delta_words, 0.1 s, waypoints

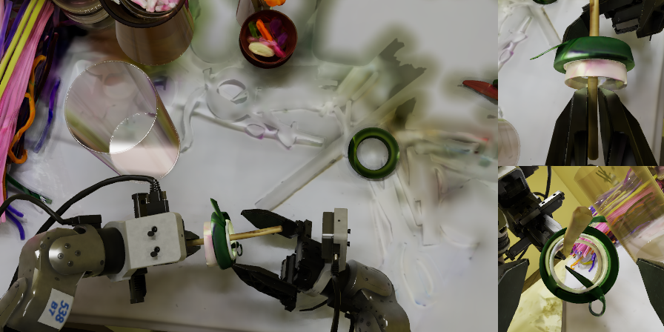R 14 755 31, -90 -25 37, 13 64 76, 81. L -51 739 28, 74 66 10, 15 -2 -99, 7. Camera 864, 2 99 16, 100 -2 0

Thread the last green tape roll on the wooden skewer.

R right 10 tipleft 1 open 1 L right 0 tipaway 0 close 7
